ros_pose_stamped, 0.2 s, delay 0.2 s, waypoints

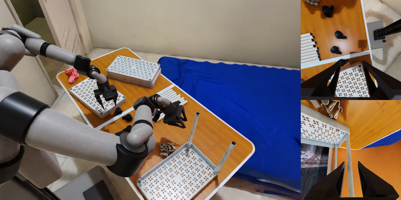R 547 -179 175, 46 -51 -72, 78 62 6, 35. L 335 138 138, -7 -35 -94, -99 17 1, 58. Camera 134 -507 860, 40 56 -73, 82 -58 0
right_pose: {position: {x: 0.5468, y: -0.1792, z: 0.1749}, orientation: {x: 0.416, y: 0.830, z: -0.135, w: 0.346}}
right_gripper: {position: 0.0352}
left_pose: {position: {x: 0.3350, y: 0.1381, z: 0.1380}, orientation: {x: 0.635, y: -0.751, z: 0.112, w: 0.139}}
left_gripper: {position: 0.0576}

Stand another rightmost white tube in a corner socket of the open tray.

right_pose: {position: {x: 0.5431, y: -0.1569, z: 0.1630}, orientation: {x: 0.551, y: 0.773, z: -0.069, w: 0.308}}
right_gripper: {position: 0.0361}
left_pose: {position: {x: 0.3353, y: 0.1382, z: 0.1379}, orientation: {x: 0.638, y: -0.748, z: 0.117, w: 0.140}}
left_gripper: {position: 0.0578}
